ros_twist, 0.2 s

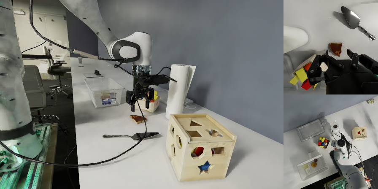R 496 -65 63, 0 0 -100, -99 -13 0, 79. Camera 210 -636 350, 43 85 -31, 90 -44 5

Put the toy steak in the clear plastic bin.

twist: {linear: {x: 0.003, y: 0.000, z: 0.001}, angular: {x: 0.00, y: 0.00, z: 0.00}}
gripper: {position: 0.079}
